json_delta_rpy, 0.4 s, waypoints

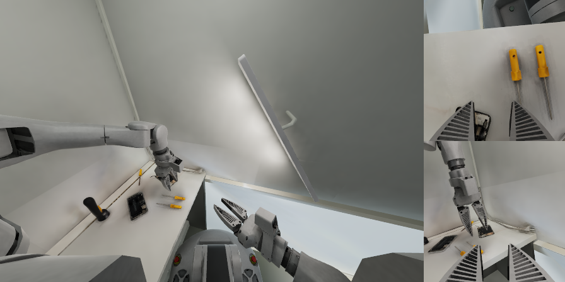R 173 -12 120, 70 70 -15, 68 -71 -17, 40. L 331 243 56, 8 -2 -100, -94 33 -8, 55. Base. Camera -117 27 597, 86 -1 -51, 0 -100 0

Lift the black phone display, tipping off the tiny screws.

{"right": {"rotation": {"roll": -0.1, "pitch": 0.0, "yaw": -0.1}}, "left": {"position": {"x": 81.8, "y": 68.5, "z": -16.0}, "rotation": {"roll": 1.4, "pitch": 3.6, "yaw": -13.1}, "grip": 0.73}, "base": {"forward": -0.2, "left": 0.0, "turn_left": 0.0}}
